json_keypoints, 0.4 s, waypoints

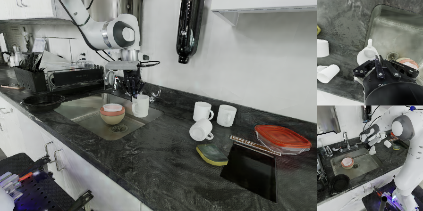R 545 4 250, 2 -10 -99, -21 97 -11, 7. Camera 14 -457 493, 80 48 -36, 54 -84 8
{"arm": {"points": [542.5, 16.5, 368.9, 548.3, -8.9, 251.0, 542.6, 17.3, 248.2]}}

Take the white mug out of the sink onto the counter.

{"arm": {"points": [479.3, -90.2, 378.8, 483.4, -108.8, 259.9, 478.5, -89.3, 258.4]}}
